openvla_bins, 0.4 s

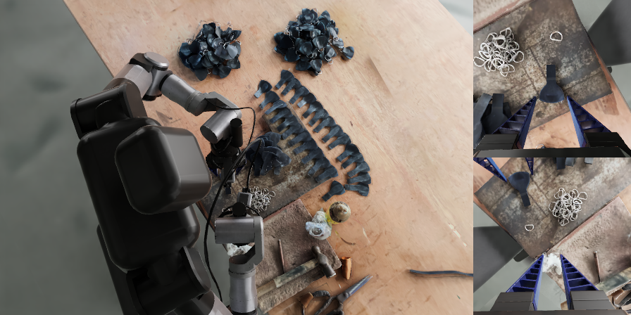R 18 222 1359, 3 7 100, 99 13 -4, 36. L -34 55 1471, 3 61 79, -100 7 -2, 66. Camera 1444, 0 -27 -96

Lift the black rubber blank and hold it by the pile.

128 128 128 128 128 128 84 127 126 129 128 127 128 89
